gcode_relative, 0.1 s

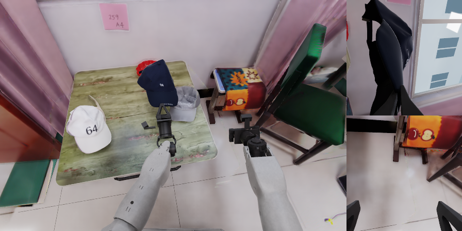R 590 -284 105, 78 -8 -62, 2 -99 14, 89. L 664 104 196, 95 14 28, -28 -2 96, 4. Base. Camera 159 61 842, 57 -1 -82, 0 -100 2

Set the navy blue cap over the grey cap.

T1 G91 G1 X0.0 Y0.0 Z0.0 A0.0 B0.0 C0.0 S89.0
T2 G91 G1 X3.0 Y-14.6 Z-1.9 A-0.6 B0.3 C-1.9 S0.0
